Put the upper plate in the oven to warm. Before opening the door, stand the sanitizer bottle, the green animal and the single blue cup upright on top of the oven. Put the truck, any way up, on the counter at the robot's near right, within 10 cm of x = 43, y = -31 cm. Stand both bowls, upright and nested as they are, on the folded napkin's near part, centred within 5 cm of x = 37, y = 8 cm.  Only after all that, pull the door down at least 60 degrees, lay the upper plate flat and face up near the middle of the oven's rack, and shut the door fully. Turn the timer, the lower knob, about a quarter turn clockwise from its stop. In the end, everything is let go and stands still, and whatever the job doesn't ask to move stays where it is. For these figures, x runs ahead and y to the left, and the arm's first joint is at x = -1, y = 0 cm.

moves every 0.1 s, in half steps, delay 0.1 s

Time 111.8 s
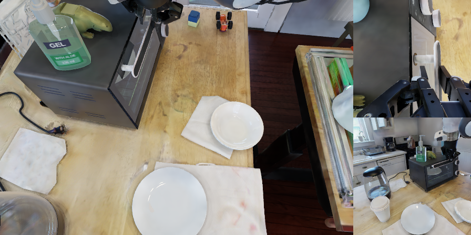C562 R484593367487590541595524478023e602485337

R476500487493496501500
R482476484493496501500
R486452483493496501500
R497440486486504503500
R510430490482512504500
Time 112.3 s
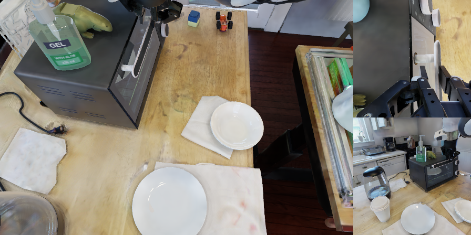C562 R484592366487591539595523477023e602485337

R530442499467532509500
R548458510454550510500
R562476518443564513500
R569488523436574514500
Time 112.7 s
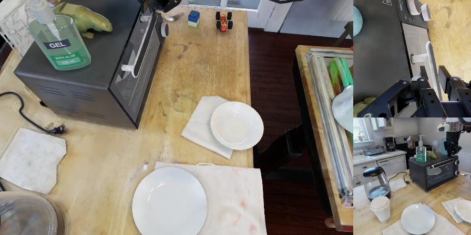C562 R488585367490597523585520451023e606483337

R572496523435578515500
R572502520435580515500
R569512520437584513537
R566520523440588507537
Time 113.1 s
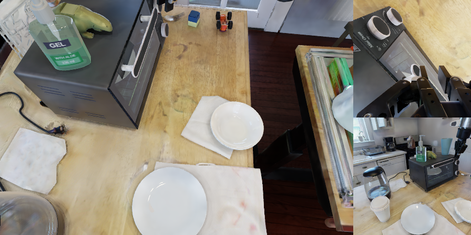C562 R495587373488599497560504420024e610482338

R557532525443592502535
R549542528445592500525
R542548529443594499516
R535554533443594499507
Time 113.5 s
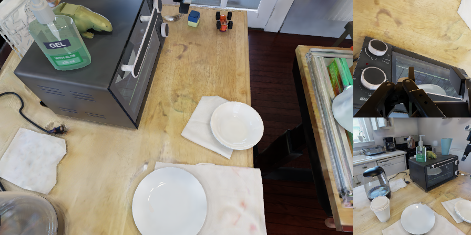C562 R505594379479594473511475404061e612482342

R526558536442594497500
R519558537441592499500
R509556533438590499500
R504552530436590500500
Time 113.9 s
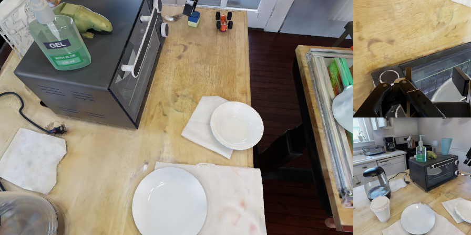C562 R509603385464584459468447421061e610484347

R501548527434588500500
R499546525432586501500
R495544524429586501500
R492542524429586501500
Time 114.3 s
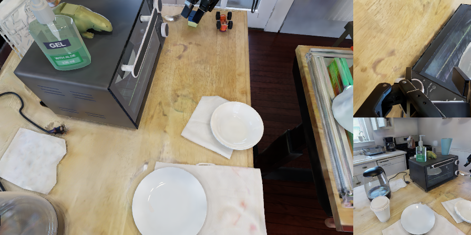C562 R510612389444569453441428465061e607487355

R487536521432586510500
R484530518436588520500
R484524515441590528500
R488522514445590533500
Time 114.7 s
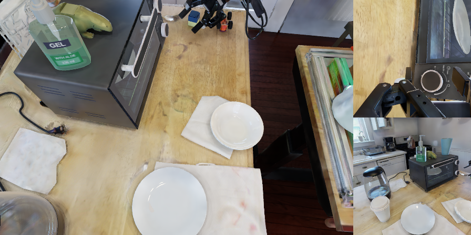C562 R507618392421549464442421520061e604490361

R490520512451588533500
R491518511454586533500
R491516511460578530500
R494514511467570526500e474520514
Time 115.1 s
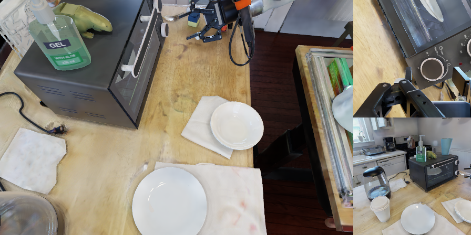C562 R505621393405531489469424557061e601493364

R497510511475554521500e479516509
R501508510483542517500
R501502504491526508500
R503498503496514504500
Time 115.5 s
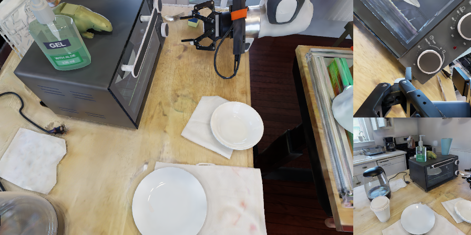C562 R504624394403520513496432573061e598496367

R501496501501508501500
R501494501501506501500
R503494500501506501500
R503494500
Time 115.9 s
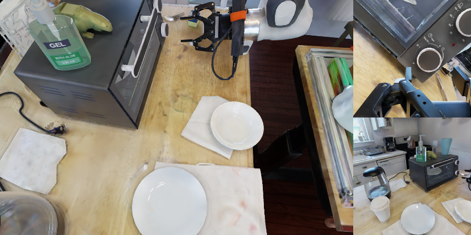C562 R504624395403519514497433574061e597496367

R503496497
R504496496
R503496497
R503496500
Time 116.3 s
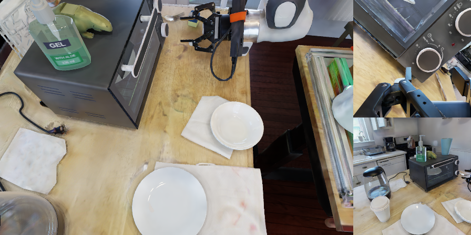C562 R504624394403519516499432574061e597496367

R503494503
R503494503
R503494503
R503494503
R501496501
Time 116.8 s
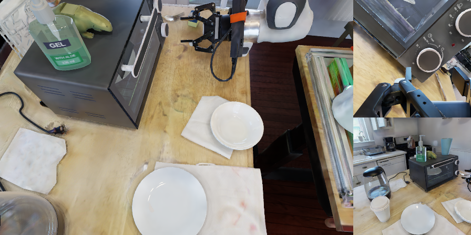C562 R504624394403519516499432573061e597496367

hold
hold
hold
hold
